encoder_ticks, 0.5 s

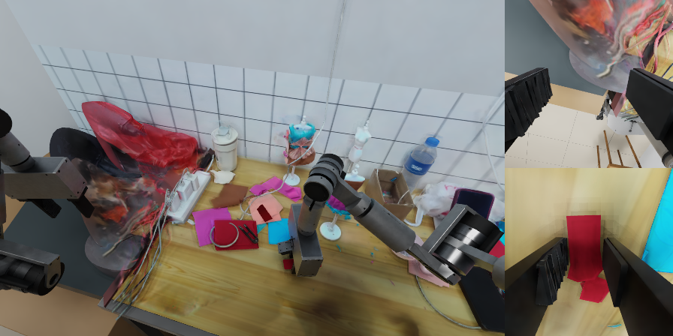R joints 152 -88 -117 -79 39 115 -33, 423 -119 23, 0 1 -100, 100 4 0, 34. L joints 38 83 -99 -111 -24 148 -33, 482 440 170, 8 0 -100, 1 -100 0, 72. Base. Camera 128 2 648, 73 0 -69, 0 -100 1
3772,1050,722,1144,2493,3359,1675,34,2483,2992,927,783,1777,3733,1676,72,0,0,2048

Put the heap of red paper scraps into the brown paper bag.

3712,1124,857,885,2559,3576,1697,30,2483,2992,926,783,1777,3733,1676,72,0,0,2051
